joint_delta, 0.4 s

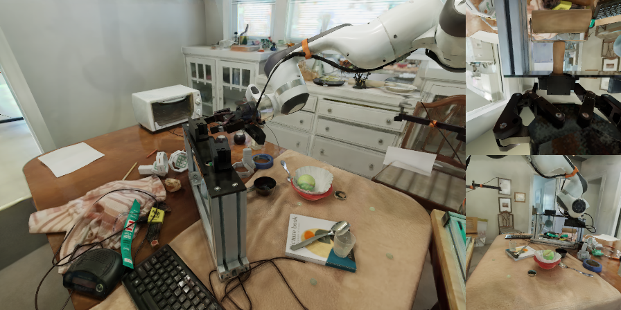R joints -44 53 42 -89 73 135 -130, 808 8 284, 62 77 -16, -78 63 2, 82. Camera 381 537 573, 46 -73 -51, -85 -53 -1

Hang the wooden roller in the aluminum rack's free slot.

R448453504439501470495501
